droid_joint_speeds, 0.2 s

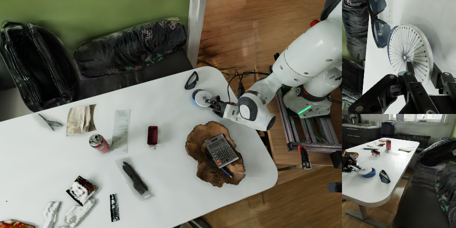R joints 36 29 -14 -145 -112 131 87, 453 10 32, 61 -57 -55, -40 37 -84, 29. Camera 630 518 878, 3 -45 -89, -100 -6 0

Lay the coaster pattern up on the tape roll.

[-0.01, 0.00, 0.01, 0.00, 0.00, 0.00, -0.01, 0.67]
